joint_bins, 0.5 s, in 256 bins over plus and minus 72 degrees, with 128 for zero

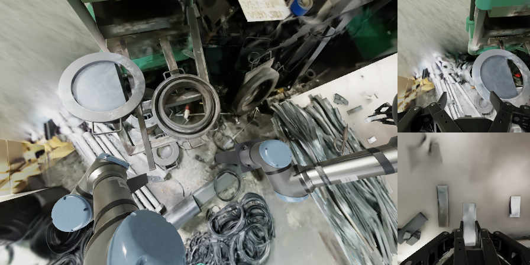R joints -169 -137 -61 -72 90 4, 19 -1179 77, -1 0 -100, -99 -12 1, 27. L joints -44 -54 -111 -87 71 42, 370 447 405, 44 -1 -90, 0 -100 1, 88. Camera 72 2 759, 16 -16 -97, -26 -96 12

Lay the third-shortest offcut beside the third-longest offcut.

127 124 127 133 128 127 0 128 128 128 128 128 128 255
